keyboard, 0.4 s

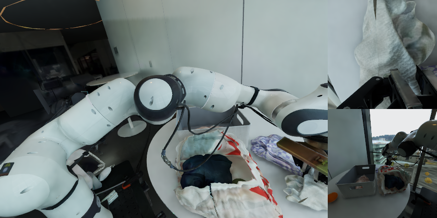R 425 510 332, 3 100 1, -25 0 97, 27. Camera 564, -8 39 92, 98 20 0

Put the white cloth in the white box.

> a5 r81 w10 x27
